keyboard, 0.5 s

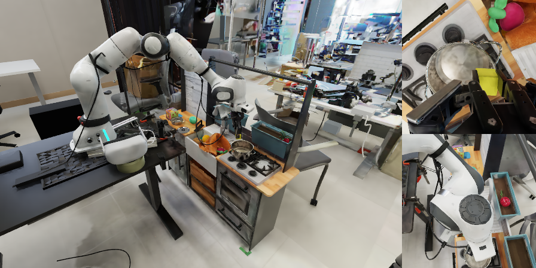R 209 633 1029, 7 100 0, -7 0 100, 30. Camera 890, 0 52 85, 100 0 0

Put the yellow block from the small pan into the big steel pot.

> d18 r2 s18 x29
